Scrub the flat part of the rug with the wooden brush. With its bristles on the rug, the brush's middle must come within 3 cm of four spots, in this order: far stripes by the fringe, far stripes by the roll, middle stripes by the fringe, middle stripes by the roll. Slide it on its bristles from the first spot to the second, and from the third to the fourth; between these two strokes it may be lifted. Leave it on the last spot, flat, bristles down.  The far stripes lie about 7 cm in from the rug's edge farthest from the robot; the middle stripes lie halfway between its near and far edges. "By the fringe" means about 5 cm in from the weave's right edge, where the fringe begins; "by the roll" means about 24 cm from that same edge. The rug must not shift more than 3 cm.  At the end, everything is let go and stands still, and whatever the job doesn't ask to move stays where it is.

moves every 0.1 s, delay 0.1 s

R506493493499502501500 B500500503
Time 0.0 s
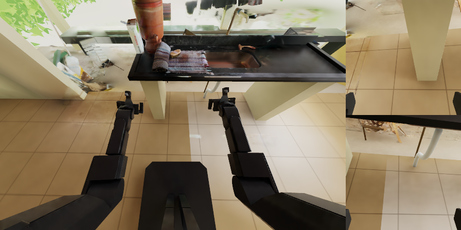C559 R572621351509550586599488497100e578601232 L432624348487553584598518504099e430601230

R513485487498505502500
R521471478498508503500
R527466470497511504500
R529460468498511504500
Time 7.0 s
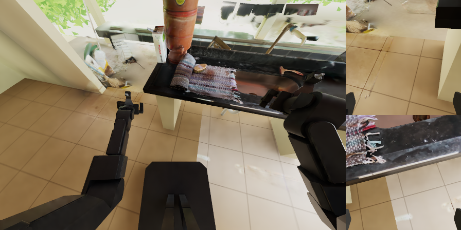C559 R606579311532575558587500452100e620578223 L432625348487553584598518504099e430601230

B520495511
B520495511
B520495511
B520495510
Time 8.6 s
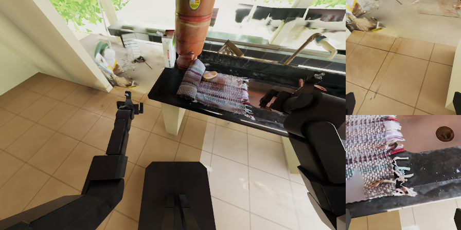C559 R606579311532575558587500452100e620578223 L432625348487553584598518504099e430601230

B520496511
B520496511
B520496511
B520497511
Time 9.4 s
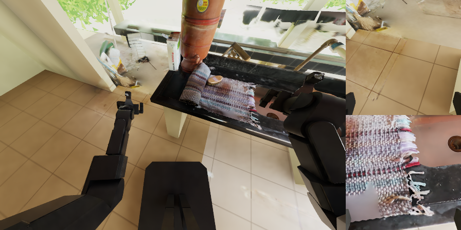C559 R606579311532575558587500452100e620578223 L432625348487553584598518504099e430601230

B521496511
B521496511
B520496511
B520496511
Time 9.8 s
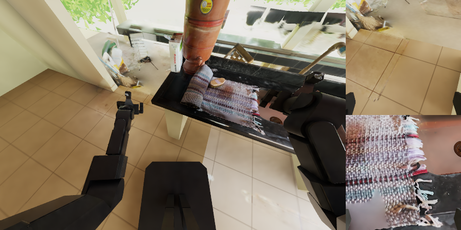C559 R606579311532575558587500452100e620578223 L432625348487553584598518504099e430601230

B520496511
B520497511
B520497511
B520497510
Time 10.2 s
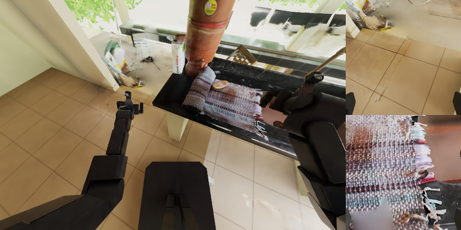C559 R606579311532575558587500452100e620578223 L432625348487553584598518504099e430601230

B520496510
B520496510
B520496511
B521496511
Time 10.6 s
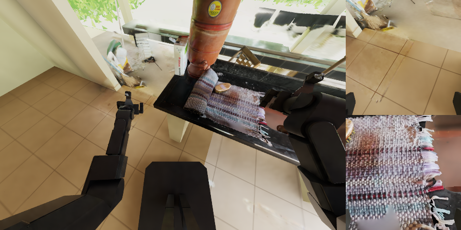C559 R606579311532575558587500452100e620578223 L432625348487553584598518504099e430601230

B521496511
B521496511
B520496511
B520496511
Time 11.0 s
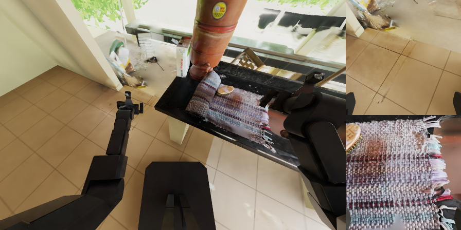C559 R606579311532575558587500452100e620578223 L432625348487553584598518504099e430601230

B520496511
B520497510
B515498507
B511499504
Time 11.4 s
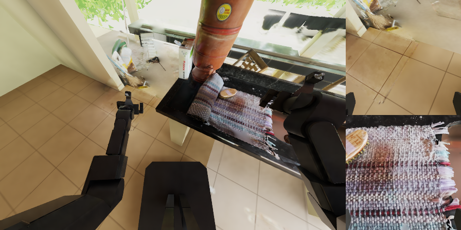C559 R606579311532575558587500452100e620578222 L432625348487553584598518504099e430601230

B506499502
hold
hold
hold
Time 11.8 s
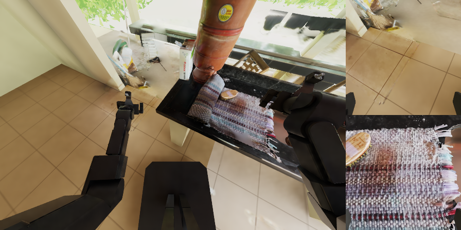C559 R606579311532575558587500452100e622574227 L432625348487553584598518504099e430601230

hold
R498504510499504501500
R497508519498507502500
R500506531495506497500e537437566
R501509534495509499500e524439572
R501510532495508497500
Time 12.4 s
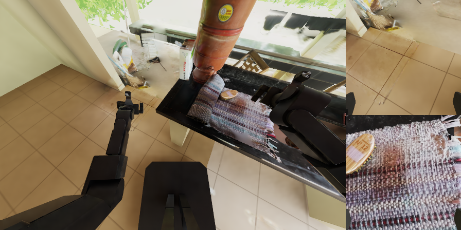C559 R602584320533579552581505441100e628562244 L432625348487553584598518504099e430601230

R501512531496509499500
R499516531495510501500
R496520533496511502500e477504536
R497510521497506501500
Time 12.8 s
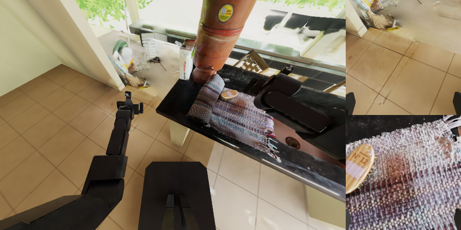C559 R601589333539581544572503431100e627554261 L432625348487553584598518504099e430601230

R501502506498503500500
R501504513498506501500
R501500513499506501500 L500498500
R496506522498509502500
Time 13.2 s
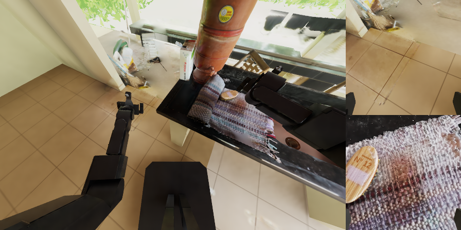C559 R600595337540583539568502426100e622557267 L432627348487553584598518504099e430601230

R499496517499506501500 L500497500
R499499521498508502500 L501496500
R499502527498510503500 L501496500
R496510535497512504500 L501498500
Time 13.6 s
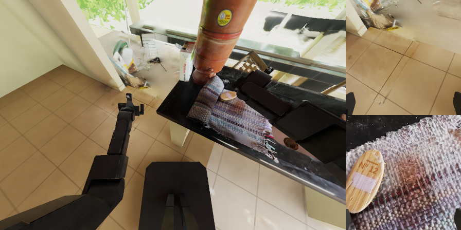C559 R599598345541585533560502420100e613561274 L432629348487554583598517504099e430601230

R492516533497512504500
R497518528497513503500
R500517524496512503500e470504523
R500514519496510504500e474502520
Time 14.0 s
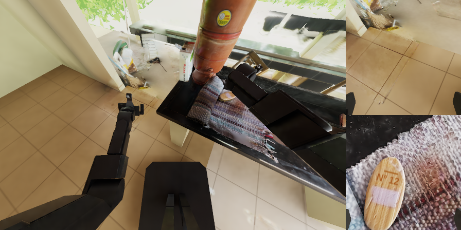C559 R595606357541588524548501412100e601564283 L432629348487554583598517504099e430601230

R501509517498508502500
R501506511499506502500
R498508506498505503500
R501507505499504501500
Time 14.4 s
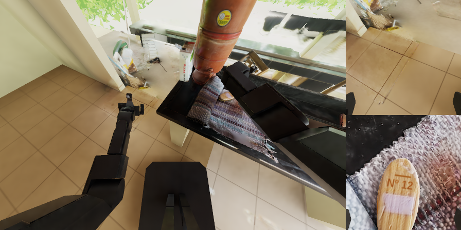C559 R596609361541589519541500409100e592565288 L432629348487553584598517504099e430601231

R499507505499504502500
R497507504499503502500
R498505505499503502500
R499505505499503502500
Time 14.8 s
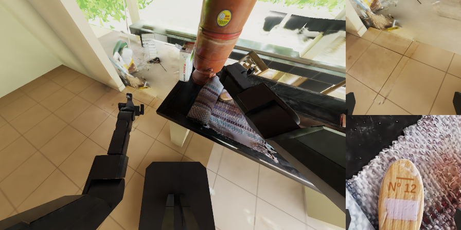C559 R595612363541590516538500407100e588567289 L432629348487553584598517504099e430601231

R499504505499504502500e486505505
R498503503499503502500e488506503
R494504500499502503500
hold
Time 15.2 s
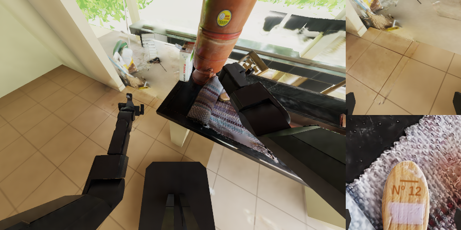C559 R595613364541590515535499406100e584568290 L432629348487553584598517504099e430601231

hold
hold
R508506500
R515511499500502501500
R512517496499504501500
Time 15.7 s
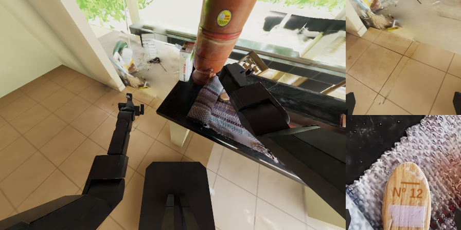C559 R598615365540590515535500406100e583568290 L432629348487553584598517504099e430601231

R505519497
R497519497
R497515497
R500511497
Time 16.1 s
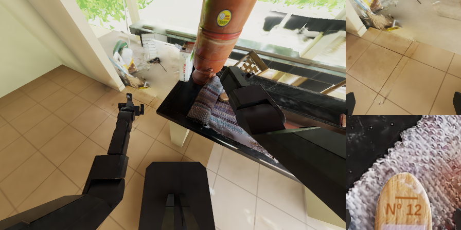C559 R600620365541590515533500406100e581570290 L432629348487553584598517504099e430601231

R500511497e492506497
R497511497e490507497
R494514496
R497514495
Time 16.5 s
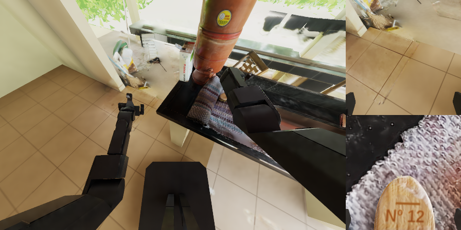C559 R600622365541590515533501406100e579571290 L432629348487553584598517504099e430601231

R499512494
R499508496
R497506496
R497505496
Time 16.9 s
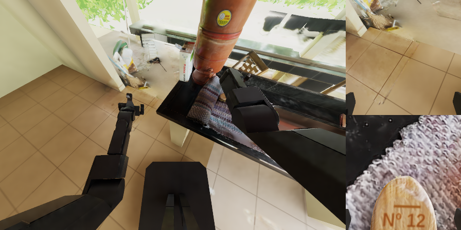C559 R601624365541590514532500405100e579571289 L432629348487553584598517504099e430601231

R498504497
R498504497
R498504498
R498502499
hold
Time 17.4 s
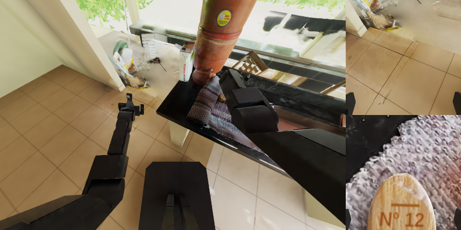C559 R600625364541590514533500405100e578572289 L432629348487553584598517504099e430601231

hold
hold
hold
R501500499500500500460
R501500499500500500460
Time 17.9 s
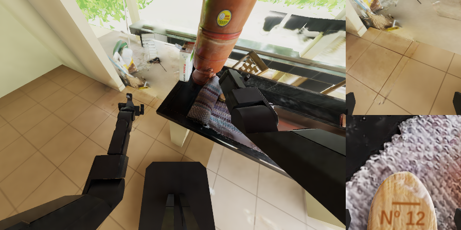C559 R600625364541590514533500405084e578572289 L432629348487553584598517504099e430601231

R501500499500500500460
R501498500500500500477
R501498501500500500478
R502498501501500500479
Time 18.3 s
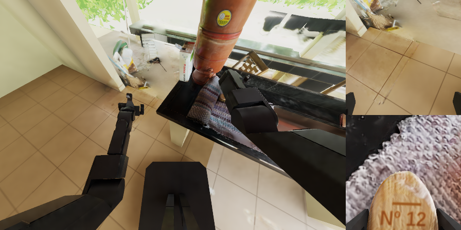C559 R600626364541590514533500405063e578572289 L432629348487553584598517504099e430601231

R501498500500500500479
R504489499
R507479498
R518473497502495498490
R530469496503491497490
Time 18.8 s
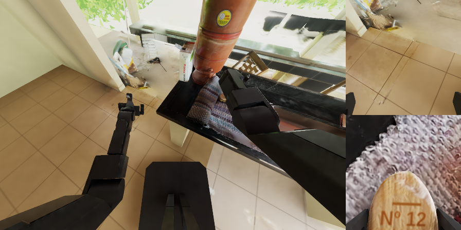C559 R598622362536592512535499406063e583572286 L432629348487553584598517504099e430601230

R541477492503487496490
R540486491503483496490
R535492489502482498490
R534493488502482499490
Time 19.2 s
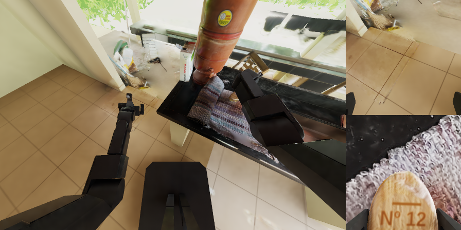C559 R613619358534591522556499417063e598573276 L432629348487553584598517504099e430601231

R535491490502483499490
R538490489502484498490
R538490488502484498490
R538491488502484499490
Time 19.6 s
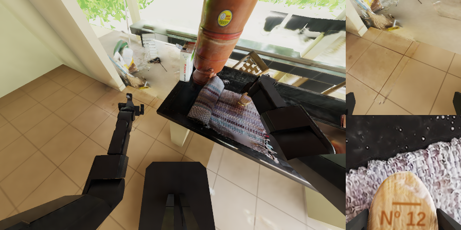C559 R624619354526592530577500436063e611572264 L432629348487553584598517504099e430601230

R539491487501484499490
R540491487501484498490
R538497488501485498490
R534504488500489498490
